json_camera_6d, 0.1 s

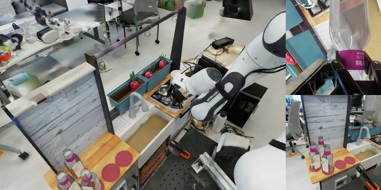R 136 32 1014, -42 33 85, 24 94 -24, 40. Camera 919, 0 -71 -71
{"arm": {"position": [0.136, 0.032, 1.014], "rotation": [0.874, -0.101, 0.476, 0.241, 0.939, -0.243], "gripper": 0.040}}

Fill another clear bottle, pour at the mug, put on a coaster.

{"arm": {"position": [0.155, -0.002, 1.025], "rotation": [0.909, -0.109, 0.402, 0.219, 0.946, -0.238], "gripper": 0.000}}
